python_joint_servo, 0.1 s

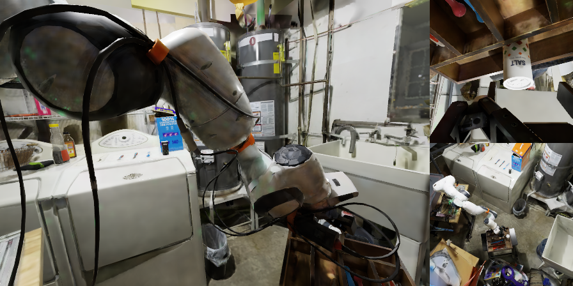R joints -43 72 21 -78 3 184 -34, 746 -365 -112, 63 -11 -77, 18 98 0, 68. Camera 180 -468 244, 68 71 -17, 71 -70 -6
arm.servo_j([-0.752, 1.251, 0.368, -1.370, 0.054, 3.204, -0.599])
arm.gripper.move(0.068)

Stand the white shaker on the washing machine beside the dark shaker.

arm.servo_j([-0.695, 1.419, 0.359, -1.110, 0.049, 3.145, -0.599])
